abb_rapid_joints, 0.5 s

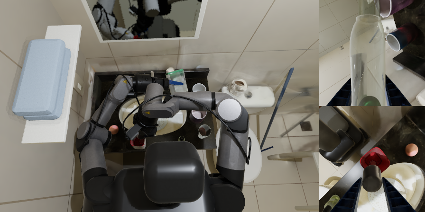R joints -115 -38 84 -96 57 -68 33, 269 86 185, -20 24 -95, 69 72 4, 38. L joints -66 31 -30 -70 -73 -59 83, 499 -101 238, 9 -93 -35, 41 35 -84, 46. Camera 40 -3 1106, 37 0 -93, -4 -100 -2
T_ROB_R: MoveAbsJ [-115.4,-37.8,83.9,-95.8,56.7,-68.4,33.4], vmax, fine, tool0;
T_ROB_R: g_MoveTo 38.3;
T_ROB_L: MoveAbsJ [-65.6,30.5,-29.6,-70.3,-73.1,-59.3,82.6], vmax, fine, tool0;
T_ROB_L: g_MoveTo 45.6;

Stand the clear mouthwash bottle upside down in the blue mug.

T_ROB_R: MoveAbsJ [-116.4,-33.5,85.4,-93.9,57.8,-67.5,39.0], vmax, fine, tool0;
T_ROB_R: g_MoveTo 0.0;
T_ROB_L: g_MoveTo 1.1;
